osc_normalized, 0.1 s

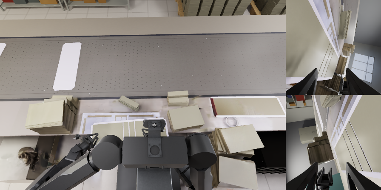R 211 43 106, 62 73 -30, -28 -15 -95, 44. L 184 369 95, 72 -58 -38, 34 -17 92, 44. Camera -159 43 1249, 50 0 -86, 0 -100 -1

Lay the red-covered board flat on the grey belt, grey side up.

[-0.058, -0.002, -0.032, 0.015, 0.023, -0.023, 0.11, -0.055, 0.012, -0.024, -0.018, 0.012, 0.042, 0.10]
